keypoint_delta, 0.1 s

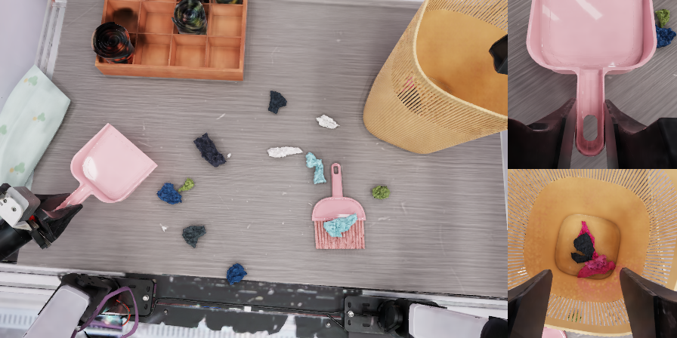R 364 398 237, 13 62 77, 98 1 -18, 65. L -359 639 52, 57 46 68, 76 0 -65, 25. Camera 751, 0 98 18, 100 0 0

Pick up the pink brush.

R475496458497497504506497502 L500500500481500516519500484
